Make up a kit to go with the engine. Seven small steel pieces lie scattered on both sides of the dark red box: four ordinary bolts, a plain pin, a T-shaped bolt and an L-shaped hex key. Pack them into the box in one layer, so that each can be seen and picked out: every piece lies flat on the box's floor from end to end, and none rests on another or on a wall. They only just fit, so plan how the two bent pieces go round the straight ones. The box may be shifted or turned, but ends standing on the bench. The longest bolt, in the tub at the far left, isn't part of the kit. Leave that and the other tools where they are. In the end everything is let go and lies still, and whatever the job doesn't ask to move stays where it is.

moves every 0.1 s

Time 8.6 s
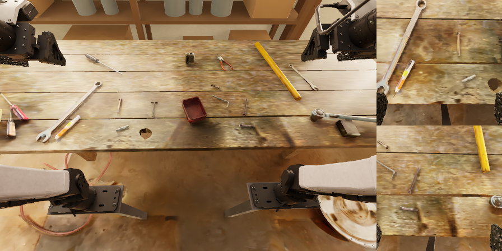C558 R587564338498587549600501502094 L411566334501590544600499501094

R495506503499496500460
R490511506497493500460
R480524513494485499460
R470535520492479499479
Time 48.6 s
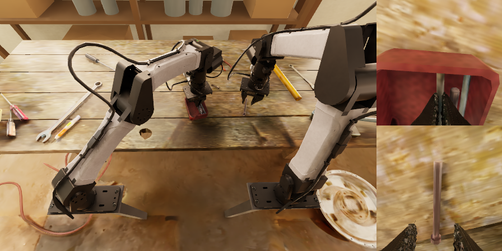C558 R564631357500600499596499471034 L512636358503600502595496530005

L497501490496500504496
L497501489496500504514
L497501489497500503506
L497501489497500503500
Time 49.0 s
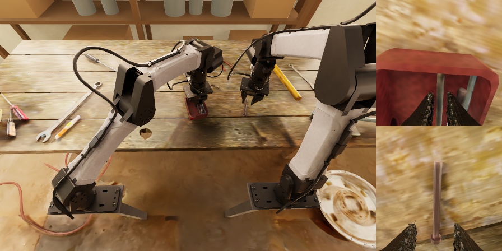C558 R564631357500600499596500471034 L512636358503600501595497530013

L497501489497500503500
L497501489497500503500
L496501490497500503500
L496501493498499502500
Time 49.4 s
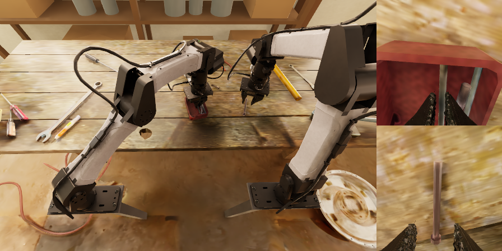C558 R564631357500600499596500471034 L512637356501600500596499529011

L497497496
L499492499
L500486500
L501481500
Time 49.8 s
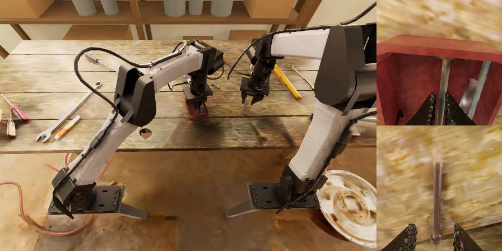C558 R564631357500600499596500471034 L511635356500600499595500530011

L504472503505500496500
L501472500508500493500
L485467499505503496500
L482446512508505493500
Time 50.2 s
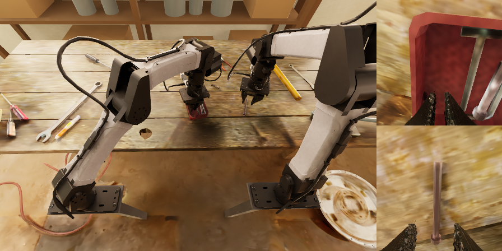C558 R564631357500600499596500471034 L506634350495600494595506530011

L469443523508508493500
L446455520503510497500
L428470514500511500525
L423480510501512500525
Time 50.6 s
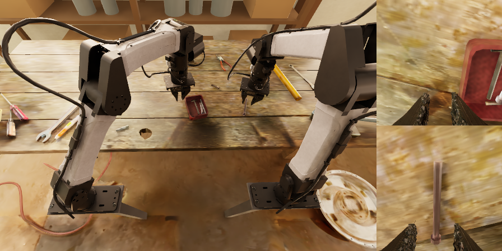C558 R564631357500600499596500471034 L489623354497600494597505524028

L428485509503513497513
L435485514507513494500
L438486520510512493500
L437489521511512494500
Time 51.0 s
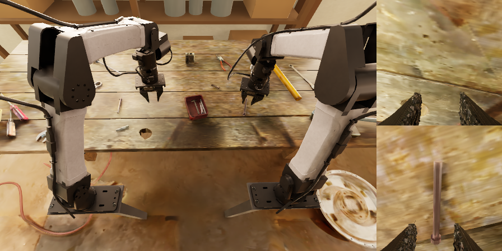C558 R564631357500600499596500471034 L464623353496599489598506518035

L436493521511511495500
L435496521510511495500
L439498521511510496500
L443500520511510497500
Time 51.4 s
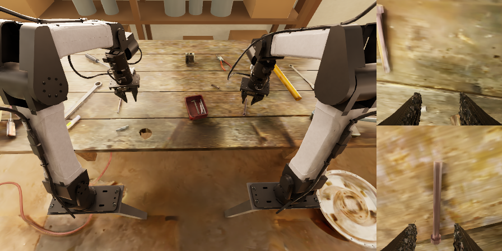C558 R564631357500600499596499471034 L442625354499599489599503514035

L454502518511509498500
L461503519511509498500
L472504519511509499500
L478505519510509499500
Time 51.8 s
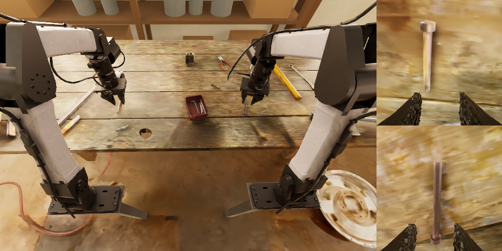C558 R564631357500600499596499471034 L430630354500600490600501510035

L487502518510508500500
L492500517509506500500
L495498515509504500500
L495496514508503500500
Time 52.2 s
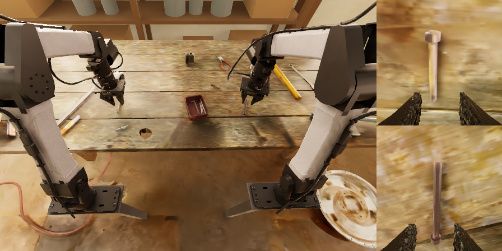C558 R564631357500600499596499471034 L429632355500600492600500505035

L495495513507502500500
L495493514507502500500
L495493514507502500500
L495493514507501500500
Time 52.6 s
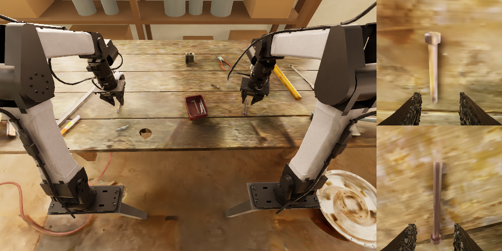C558 R564631357500600499596499471034 L429632356501600493600500504035

L496493513507501500500
L497493510506501500500
L499493507505501500500
L500494504503500501500
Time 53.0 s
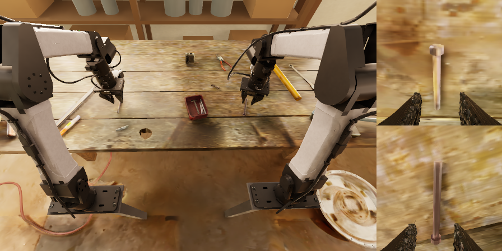C558 R564631357500600499596499471034 L428631359501600498600499503035

L500496502
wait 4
L500503500
L499507499
L498512499
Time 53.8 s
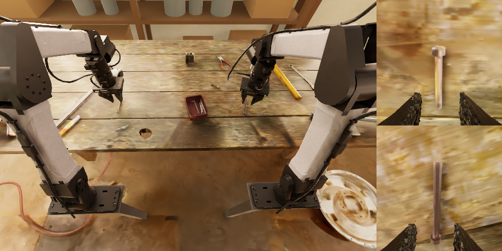C558 R564631357500600499596499471034 L428630359500600500600500503035

L498517499
L498521497
L498524496
L498523496
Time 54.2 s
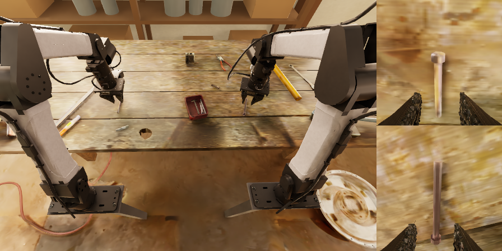C558 R564631357500600499596499471034 L428632360500600501600500503035

L498523496
L498522495497499499500
L498521494496499500500
L498520494496499500500
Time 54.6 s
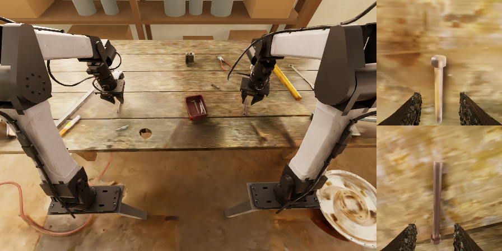C558 R564631357500600499596499471034 L427634360500600502600500503035

L499518494495499500500
L499518493495499500500
L499518492495499500500
L499518492495499500500
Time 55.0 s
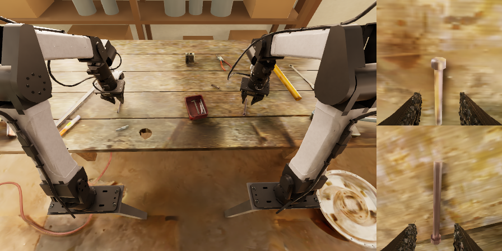C558 R564631357500600499596499471034 L427635360500600502600500503035

L499517493495499500500
L499511495496499500500
L499504498
hold
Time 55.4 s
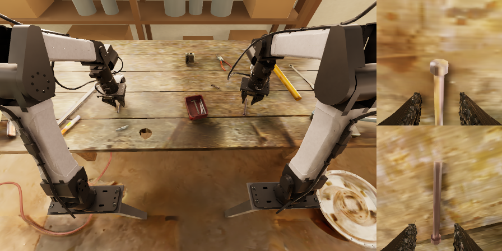C558 R564631357500600499596500471034 L427638359500600499600500503035

hold
L499501499500499499465
L499501499500499499465
L499501499500500500487
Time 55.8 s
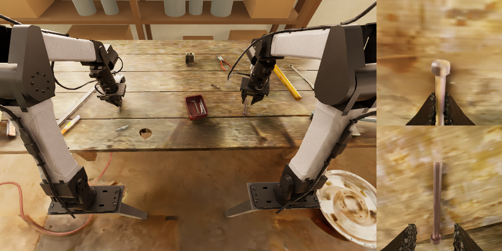C558 R564631357500600499596500471034 L427638359500600499600500503010

L499501499499500500492
L499501499499500500492
L499501499499500500492
L499493499
L499486499
L508471498499497500492
L517456498500495500492
L538448499501495500492
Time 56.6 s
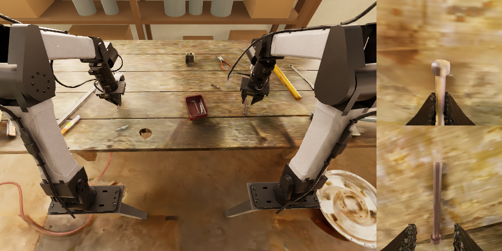C558 R564631357500600499596500471034 L429635359500600497600500507010

L557446497501496500492
L571450493501497499492
L573455490501496499492
L571464488500495499492
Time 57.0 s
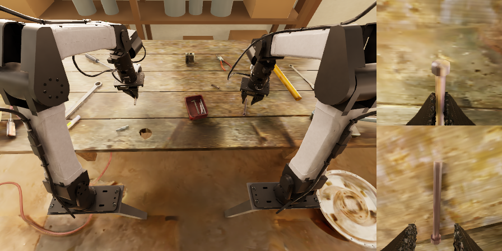C558 R564631357500600499596500471034 L451624359500600500600500505010

L570472488499494500492
L571482489498493500492
L572490488496492500492
L571494487496491501492
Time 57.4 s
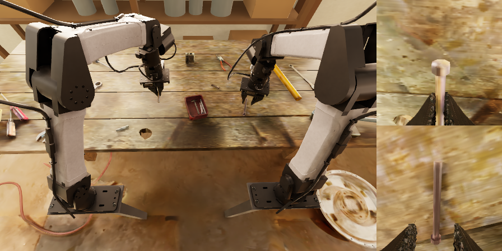C558 R564631357500600499596500471034 L476620358501600502600499507010

L570494488497491501492
L565496487497490501492
L558498486497490501492
L546502486497490500492
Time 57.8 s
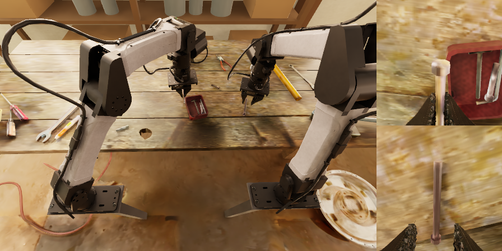C558 R564631357500600499596500471034 L499622358502600503599498513010

L537505486499490499492
L522508486498491499492
L515510490498493499492
L510508495499495499492
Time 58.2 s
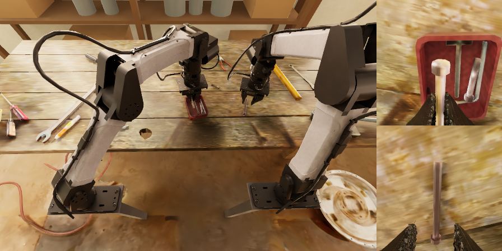C558 R564631357500600499596500471034 L506625355502600502598498520010

L507508496499497500492
L506506496
L505503495
L506501495
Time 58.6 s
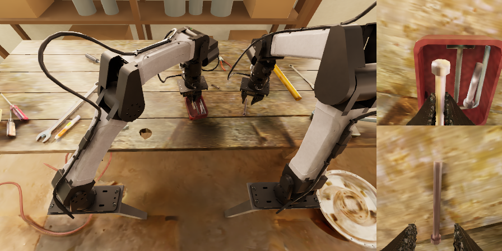C558 R564631357500600499596500471034 L506627355501600502597499523010

L506500495
L506500495
L505500496
L503500497
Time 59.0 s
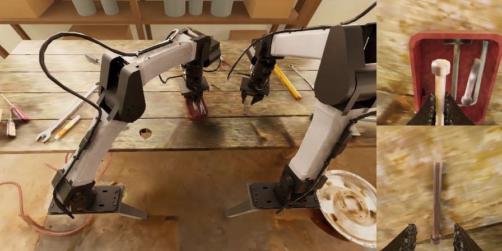C558 R564631357500600499596500471034 L507627354501600501598499522010

hold
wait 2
L501503500498500500492
L502506499497500501492
L502512500497500501492
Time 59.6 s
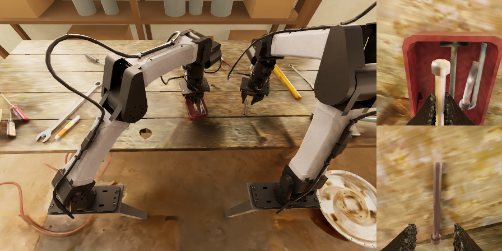C558 R564631357500600499596500471034 L508629355501600501598499522010

L499512497497500501492
L498506496
L498506497
L500505499
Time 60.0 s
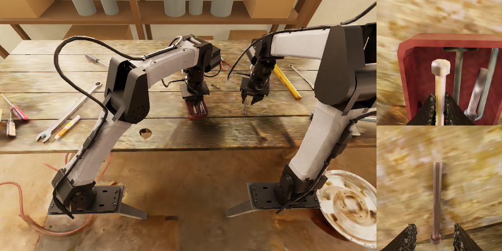C558 R564631357500600499596500471034 L507633354499600499598502522010

L500507499
L501504500
L501504500
L502502501
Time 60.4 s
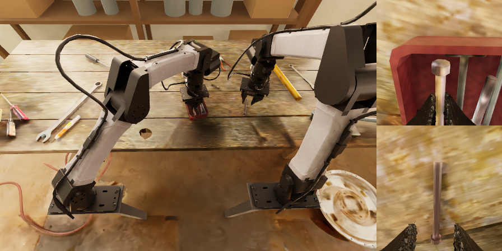C558 R564631357500600499596500471034 L507636354498600498598502522010

L501502500
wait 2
L500498499
L500498499
L500498499
L500498499
L500498499
hold
R500503500 L502498500
R501507500500501500500 L504497500
R501512500 L507497501
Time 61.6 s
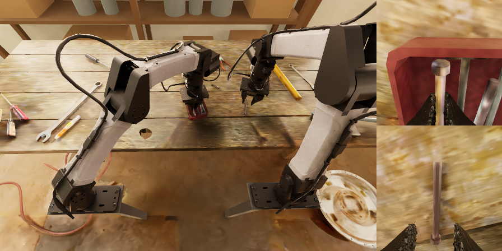C558 R565631357500600499596499471034 L507637354498600499597502522010

R501517500 L511496503
R501519501 L511496502
R501519503 L508496499
R500516504 L504496496
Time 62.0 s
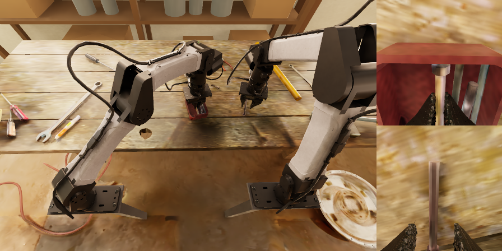C558 R565636356501600498596499470034 L511637356500600500597499522010

R500513505 L502496495
R500509504 L501496495499500501514
R500508503 L501496495499500500506
R500506502 L502493496
